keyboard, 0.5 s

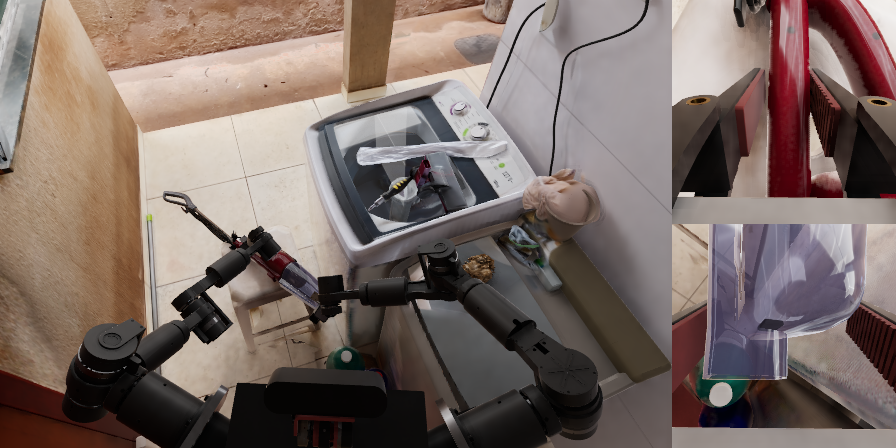R -48 1331 581, -9 89 46, 57 -33 75, 82. L -354 1396 818, -26 91 32, 68 -6 73, 30. Camera 1014, 0 82 57, 100 0 0

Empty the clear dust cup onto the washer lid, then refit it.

R> a1 f1 w5 i1 x40 L> x30
